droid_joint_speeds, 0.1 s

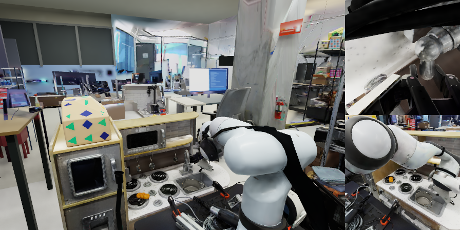R joints -10 95 -29 -42 111 130 -71, 810 -205 51, 69 41 -60, 0 83 56, 25. Camera -315 433 769, 88 -40 -26, -41 -91 0

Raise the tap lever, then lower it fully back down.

[-0.02, -0.01, 0.04, -0.03, 0.05, -0.02, -0.09, 1.00]
